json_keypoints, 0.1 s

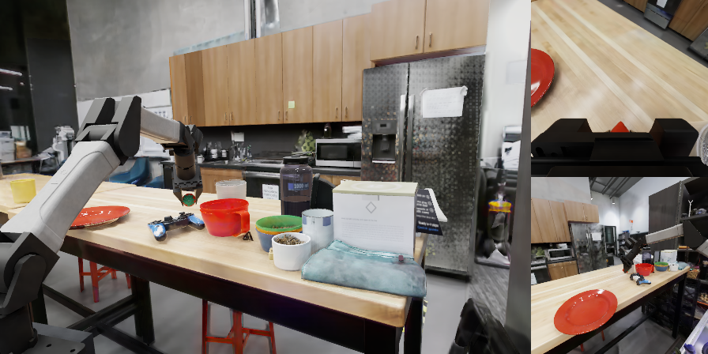R 601 75 65, 58 34 -74, 52 -85 2, 35. Camera -252 -437 279, 95 28 -15, 28 -96 -4
{"arm": {"points": [531.6, 34.6, 154.3, 586.6, 98.7, 64.7, 615.6, 51.6, 65.9]}}

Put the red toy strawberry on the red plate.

{"arm": {"points": [530.4, 35.4, 173.2, 591.4, 94.9, 85.8, 614.9, 56.8, 87.7]}}
